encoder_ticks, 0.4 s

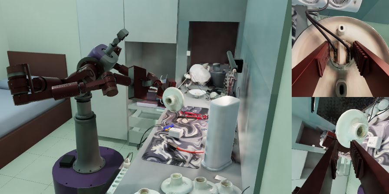R joints 158 20 -102 -118 151 37 23, 534 -394 343, 65 66 -37, 8 -55 -83, 17. L joints -16 101 -7 -64 5 -5 -166, 639 -320 255, 21 -98 2, 11 5 99, 34. Base. Camera 623 -1656 754, -10 93 -34, 99 10 0
3850,2273,884,710,3771,2466,2307,17,1862,3199,1968,1324,2104,1997,160,34,0,0,2048

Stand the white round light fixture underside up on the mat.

3850,2273,884,710,3771,2466,2307,16,1760,3153,2070,1348,2167,1969,161,0,0,0,2048
